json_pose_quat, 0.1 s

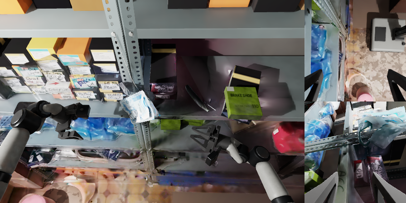R 485 -163 43, 33 94 -4, 21 -3 98, 47. L 467 274 81, 2 -44 -90, -100 -5 0, 89. Base. Camera 86 -53 816, 57 7 -82, 7 -100 -4
{"right": {"position": [0.485, -0.163, 0.043], "rotation": [0.043, 0.195, 0.696, 0.690], "gripper": 0.047}, "left": {"position": [0.467, 0.274, 0.081], "rotation": [0.158, 0.705, -0.672, 0.164], "gripper": 0.089}, "base": [0.000, 0.000, 0.000]}

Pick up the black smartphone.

{"right": {"position": [0.470, -0.163, 0.025], "rotation": [0.041, 0.154, 0.703, 0.693], "gripper": 0.048}}
